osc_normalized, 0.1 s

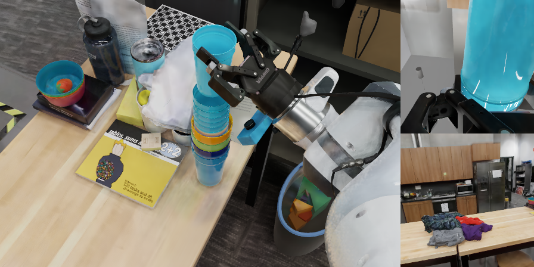R 633 320 456, 22 89 40, -97 23 1, 74. Camera 145 159 910, 54 20 -82, 35 -94 0

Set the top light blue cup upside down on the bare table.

[-0.001, -0.003, 0.003, 0.000, 0.005, -0.001, -0.20]
